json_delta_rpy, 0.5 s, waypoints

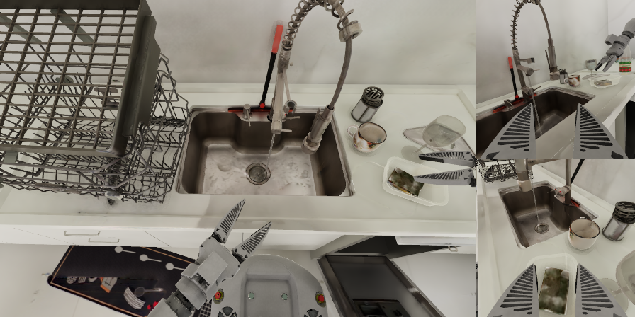R 495 -405 340, 36 62 -70, 87 -50 1, 74. L 337 102 358, 78 -61 -13, -63 -76 -16, 79. Camera 171 135 931, 51 2 -86, 2 -100 -1

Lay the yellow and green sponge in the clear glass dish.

{"right": {"position": {"x": -2.8, "y": 0.4, "z": 12.2}, "rotation": {"roll": 0.0, "pitch": 0.5, "yaw": 0.0}}, "left": {"position": {"x": 0.0, "y": -0.1, "z": 0.3}, "rotation": {"roll": -0.1, "pitch": -0.1, "yaw": 0.0}, "grip": 0.67}}
